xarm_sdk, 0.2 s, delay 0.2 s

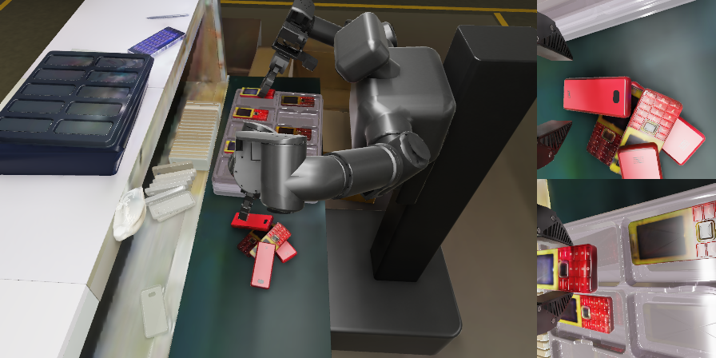R 337 -406 128, 44 3 -90, 9 99 8, 55. L 343 121 85, 19 -9 -98, 25 97 -4, 74. Camera 237 817 1032, 4 -65 -76, -100 -6 0
right.set_servo_cartesian([336.5, -406.5, 128.0, 174.6, 25.8, 172.3])
right.set_gripper_position(436)
left.set_servo_cartesian([342.6, 121.1, 85.0, -177.8, 11.9, 166.0])
left.set_gripper_position(585)

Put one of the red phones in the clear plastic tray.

right.set_servo_cartesian([341.4, -420.2, 124.2, 179.8, 28.0, 176.7])
right.set_gripper_position(303)
left.set_servo_cartesian([344.1, 125.5, 81.0, -179.3, 11.5, 164.6])
left.set_gripper_position(587)
